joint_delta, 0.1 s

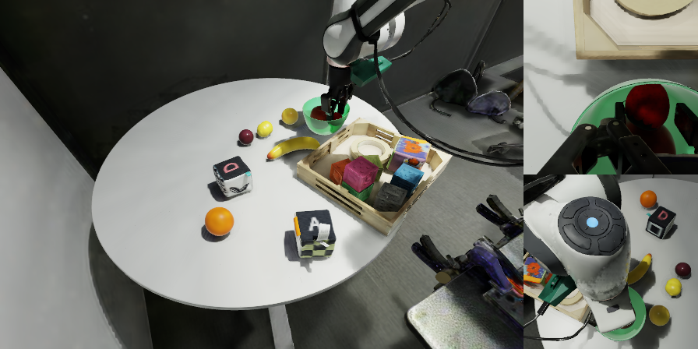R joints 5 47 -2 -87 2 134 -12, 709 40 75, 0 0 -100, -26 97 0, 52. Camera 164 528 547, 65 -25 -72, -44 -89 -9

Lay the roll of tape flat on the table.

R510394494402501491535501
